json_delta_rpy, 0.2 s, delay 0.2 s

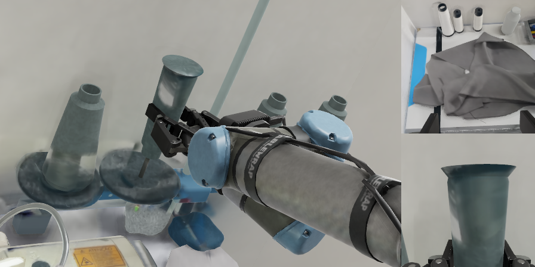R 781 -383 139, 96 26 -2, 26 -96 0, 50. L 380 357 297, 49 -1 -87, -2 -100 1, 88. Camera -2 197 710, 65 -56 -52, -44 -83 34

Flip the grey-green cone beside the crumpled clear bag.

{"right": {"position": {"x": -2.1, "y": 2.2, "z": 28.3}, "rotation": {"roll": 5.4, "pitch": 1.4, "yaw": 0.0}, "grip": 0.11}}
